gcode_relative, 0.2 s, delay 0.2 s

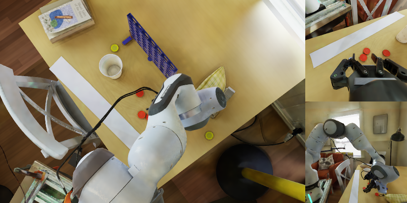R 464 -22 30, -45 51 -73, 75 66 0, 66. Camera 400 -70 1266, 10 6 -99, 49 -87 0

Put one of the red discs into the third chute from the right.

G91 G1 X0.0 Y0.4 Z-4.8 A-0.1 B-0.1 C-0.1 S66.1
